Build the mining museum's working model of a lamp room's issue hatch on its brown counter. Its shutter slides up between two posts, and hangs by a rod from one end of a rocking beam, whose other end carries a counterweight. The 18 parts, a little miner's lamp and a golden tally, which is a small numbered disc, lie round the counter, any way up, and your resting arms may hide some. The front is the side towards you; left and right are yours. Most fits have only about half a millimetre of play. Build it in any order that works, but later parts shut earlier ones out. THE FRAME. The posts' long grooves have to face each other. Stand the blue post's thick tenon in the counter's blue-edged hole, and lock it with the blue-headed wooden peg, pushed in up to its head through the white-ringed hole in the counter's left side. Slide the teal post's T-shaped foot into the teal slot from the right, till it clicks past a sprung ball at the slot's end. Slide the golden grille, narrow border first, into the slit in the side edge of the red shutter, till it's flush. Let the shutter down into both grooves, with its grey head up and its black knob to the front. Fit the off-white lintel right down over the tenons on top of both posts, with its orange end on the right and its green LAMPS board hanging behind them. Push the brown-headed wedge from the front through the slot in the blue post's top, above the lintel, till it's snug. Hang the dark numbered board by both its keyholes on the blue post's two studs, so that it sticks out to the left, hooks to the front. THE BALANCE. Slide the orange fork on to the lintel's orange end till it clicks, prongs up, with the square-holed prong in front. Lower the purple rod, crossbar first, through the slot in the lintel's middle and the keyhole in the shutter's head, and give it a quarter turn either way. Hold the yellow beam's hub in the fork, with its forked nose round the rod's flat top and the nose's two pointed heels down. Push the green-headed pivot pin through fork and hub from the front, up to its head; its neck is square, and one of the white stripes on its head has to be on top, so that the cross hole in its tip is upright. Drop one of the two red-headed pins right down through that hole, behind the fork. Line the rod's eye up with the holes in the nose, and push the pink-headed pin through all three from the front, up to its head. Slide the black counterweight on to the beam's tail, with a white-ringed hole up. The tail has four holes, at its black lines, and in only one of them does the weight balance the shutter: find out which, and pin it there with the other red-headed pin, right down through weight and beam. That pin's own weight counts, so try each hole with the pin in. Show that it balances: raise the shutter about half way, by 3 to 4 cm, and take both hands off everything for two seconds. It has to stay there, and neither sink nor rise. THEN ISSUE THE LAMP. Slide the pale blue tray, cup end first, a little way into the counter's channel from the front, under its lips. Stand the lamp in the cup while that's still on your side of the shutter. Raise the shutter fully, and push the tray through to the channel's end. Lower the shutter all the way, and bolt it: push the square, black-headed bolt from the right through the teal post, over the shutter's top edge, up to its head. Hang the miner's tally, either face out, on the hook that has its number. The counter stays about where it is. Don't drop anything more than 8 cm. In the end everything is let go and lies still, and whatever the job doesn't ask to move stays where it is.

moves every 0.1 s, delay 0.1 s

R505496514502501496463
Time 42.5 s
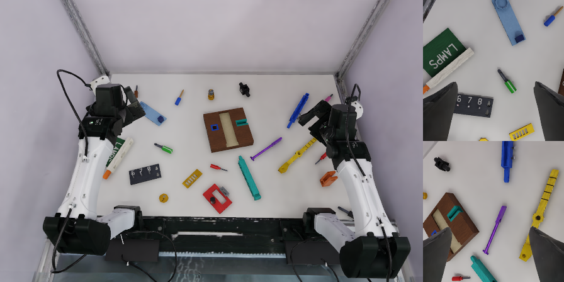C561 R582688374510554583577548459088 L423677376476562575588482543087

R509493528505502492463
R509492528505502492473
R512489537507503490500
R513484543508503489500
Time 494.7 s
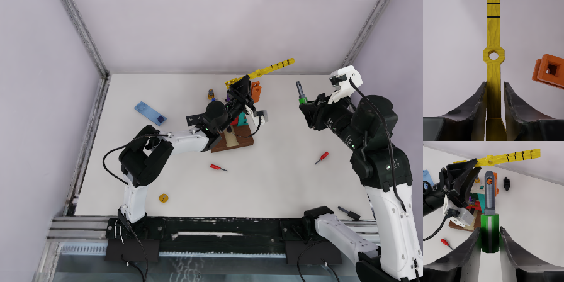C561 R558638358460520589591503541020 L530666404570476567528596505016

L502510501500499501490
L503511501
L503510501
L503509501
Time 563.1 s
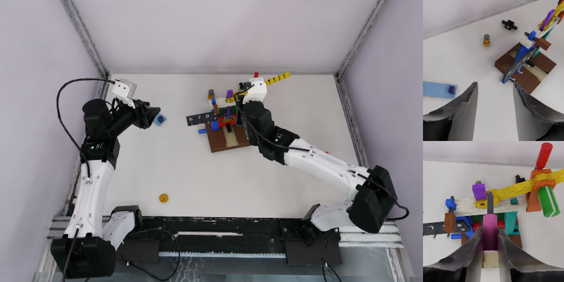C561 R519674385482521596598507517016 L450665378557515581582489444038

R491532493497494496490
R492534493497495496490
R492530494497495496490
R493526495498496497490
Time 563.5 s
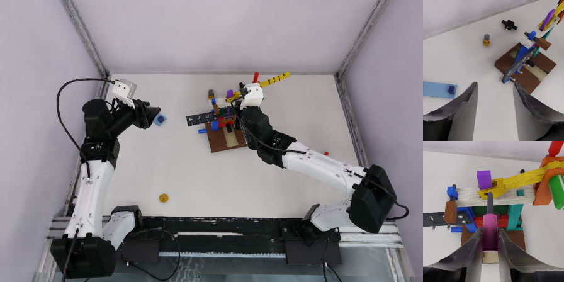C561 R518680384479523595598505521016 L450665378557515581582489444038

R494521499498497497490
R496518502498498498490
R497518505498499498490
R498517506
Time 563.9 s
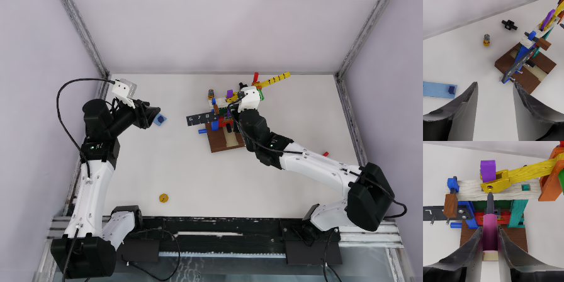C561 R516684384477525594597503523016 L450665378557515581582489444038

R498515506
R500513507499500498490
R501511506
R501509504
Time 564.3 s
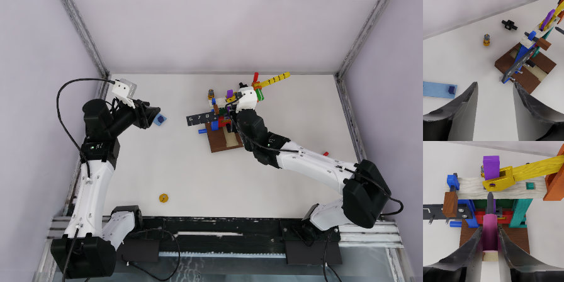C561 R515686385477526594597502524016 L450665378557515581582489444038

R500506502
R500505502
R501505502
R501505502
R501505502
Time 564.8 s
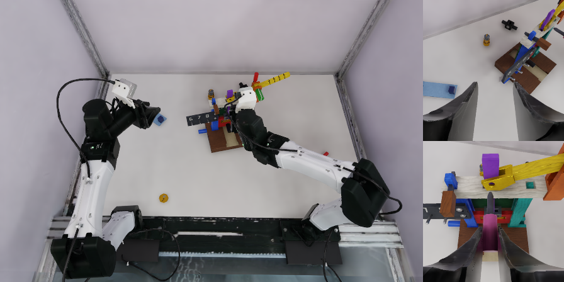C561 R515686385477526594597501523016 L450665378557515581582489444038

R501506501
R501506500
R501505499
R501504499
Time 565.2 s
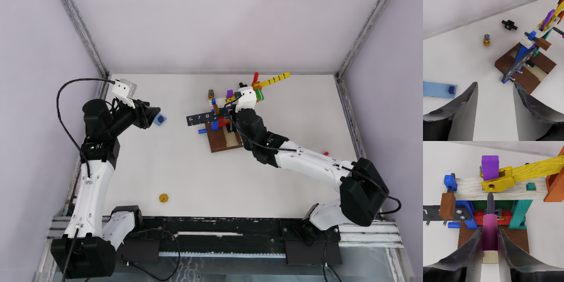C561 R515687386477526594597502523016 L450665378557515581582489444038

R501503499
hold
hold
hold
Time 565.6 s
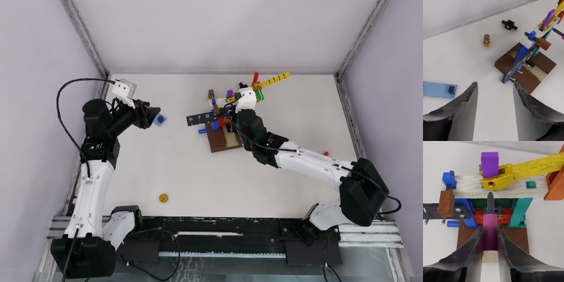C561 R515688385477526594597501523016 L450665378557515581582489444038

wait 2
R499500503
R498499505500499501490
R498499508
R498498509
R496495508
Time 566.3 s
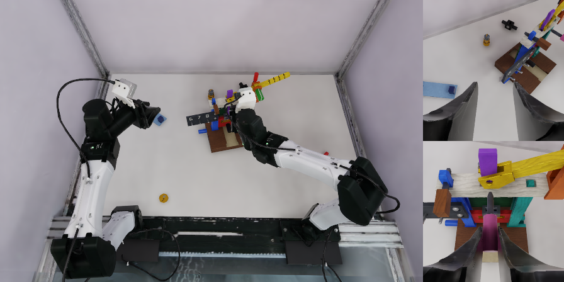C561 R516690387477528593597501523016 L450665378557515581582489444038

R495492507
R495490507502500502490
R495488508503500503490
R496486507503501503490
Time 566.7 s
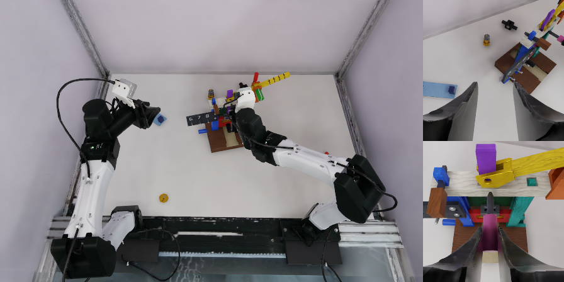C561 R516692388477529593597500524016 L450665378557515581582489444038

R495484506503500503490
R495483505503500503490
R495483505503500503490
R495484505503500503490
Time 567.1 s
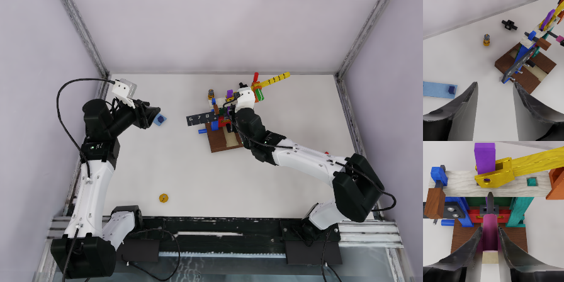C561 R516692388477529593597500524015 L450665378557515581582489444038

R496486504503500503490
R498492502
R499497501
hold
